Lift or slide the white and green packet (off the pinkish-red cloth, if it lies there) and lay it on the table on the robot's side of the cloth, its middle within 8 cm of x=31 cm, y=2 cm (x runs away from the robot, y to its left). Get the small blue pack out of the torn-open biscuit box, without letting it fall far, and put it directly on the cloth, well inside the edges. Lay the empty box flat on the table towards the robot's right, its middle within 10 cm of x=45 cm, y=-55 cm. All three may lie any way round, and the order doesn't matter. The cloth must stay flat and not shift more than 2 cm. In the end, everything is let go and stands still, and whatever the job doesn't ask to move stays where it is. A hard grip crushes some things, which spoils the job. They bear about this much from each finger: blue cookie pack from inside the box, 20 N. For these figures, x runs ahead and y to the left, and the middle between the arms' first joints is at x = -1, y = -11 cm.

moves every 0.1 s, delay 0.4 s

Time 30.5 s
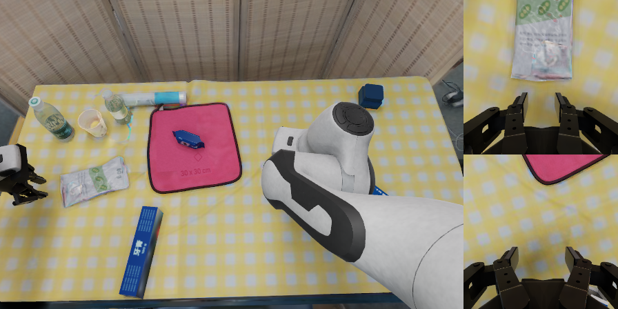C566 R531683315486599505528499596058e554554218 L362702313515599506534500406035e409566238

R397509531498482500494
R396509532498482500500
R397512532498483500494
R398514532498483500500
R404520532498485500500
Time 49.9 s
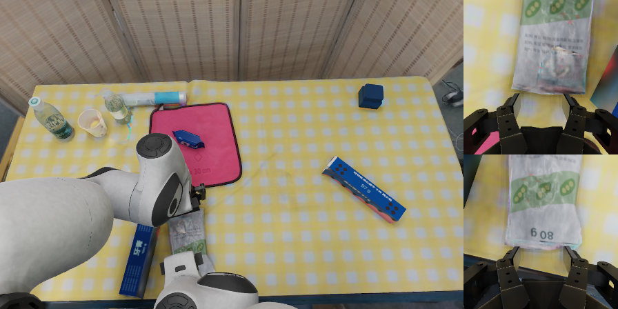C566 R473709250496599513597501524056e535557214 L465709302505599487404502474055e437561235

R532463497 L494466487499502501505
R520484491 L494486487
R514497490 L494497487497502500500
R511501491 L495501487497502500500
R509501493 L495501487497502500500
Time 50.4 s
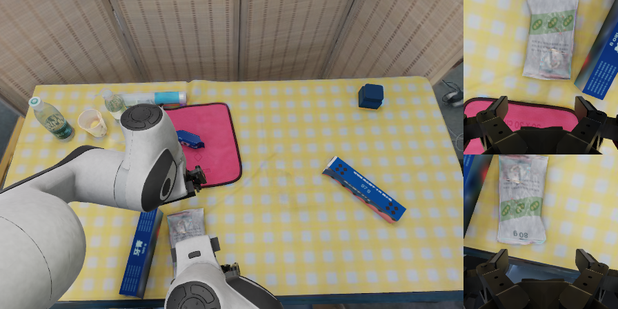C566 R484684256497599515597499524085e559551193 L465686304504599488404501473085e438554219

R507499496 L495500490
R505498497 L497498493
R503497499 L498496496
R501498499 L499496498
L499496499
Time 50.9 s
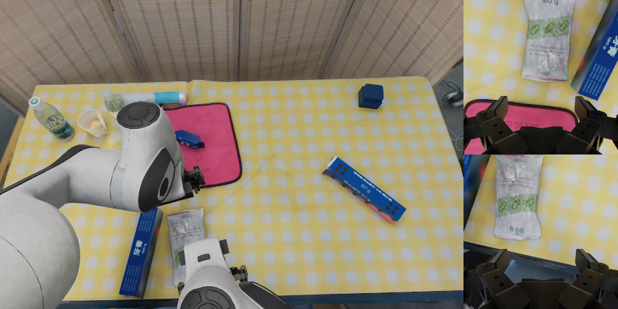C566 R488682254496599514597500524085e565551189 L464685302504599486403500474085e438553216

L500498500
hold
hold
hold
hold
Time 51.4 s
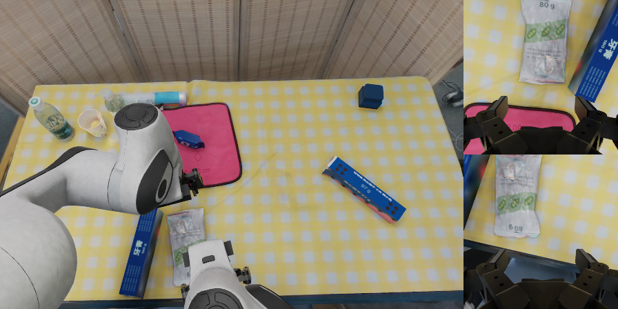C566 R489681253495599514597501524085e567552187 L463684300504599486403500475085e438553215

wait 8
R498499501
R498499502
R498499502
R498499501
hold
hold
hold
hold
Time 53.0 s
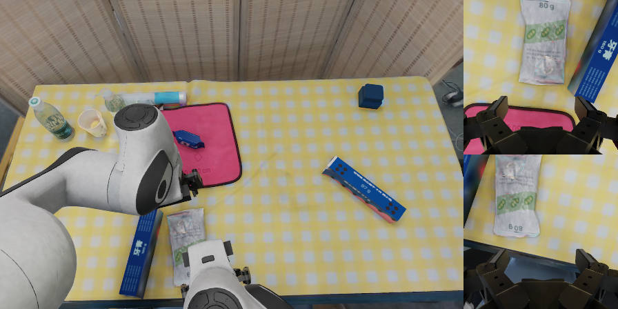C566 R489682253495599514597501524085e567552187 L463684300504599486403500475085e438553215

hold
hold
hold
hold
hold
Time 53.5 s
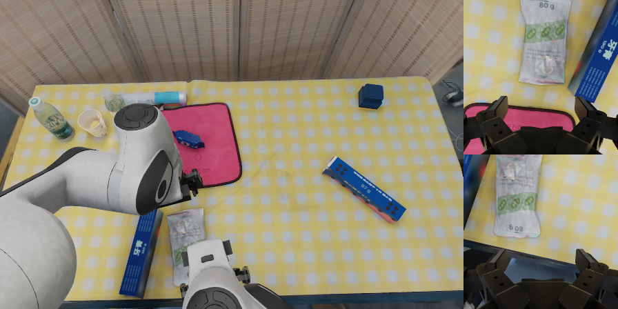C566 R488681253495599514597501524085e567552188 L463684300504599486403500475085e438553215

hold
hold
hold
hold
hold
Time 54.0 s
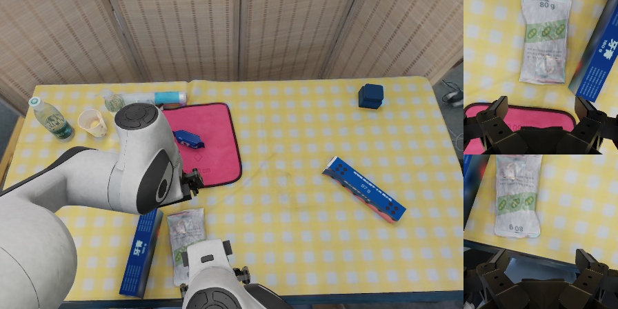C566 R488681253495599514597501524085e567552188 L463684300504599486403500475085e438553215

done
